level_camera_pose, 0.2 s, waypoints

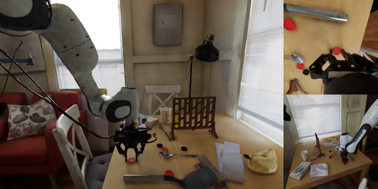R -62 446 601, 0 100 0, -100 0 -2, 45. Camera 458, -1 22 98, 100 3 0
R485612400500600500400500498045

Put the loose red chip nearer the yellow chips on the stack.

R485612400499600500400499498042
